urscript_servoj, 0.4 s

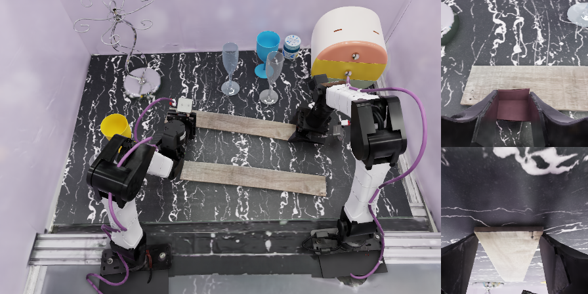R joints 3 114 74 -47 -10 109, 374 -223 12, 4 17 -99, -96 26 1, 69. L joints -27 109 37 58 -17 2, 434 145 61, 96 -16 -23, -18 -98 -9, 36. Camera -174 47 962, 47 -1 -88, -8 -100 -3
servoj([0.0543, 1.9888, 1.2838, -0.8134, -0.1774, 1.9014]) # right
rq_move(63) # right
servoj([-0.4660, 1.8960, 0.6472, 1.0110, -0.2901, 0.0314]) # left
rq_move(155) # left

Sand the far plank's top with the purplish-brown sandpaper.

servoj([0.0543, 1.9928, 1.2854, -0.8095, -0.1775, 1.9013]) # right
rq_move(0) # right
servoj([-0.6464, 1.7003, 0.5177, 0.9420, -0.6074, -0.0838]) # left
rq_move(255) # left
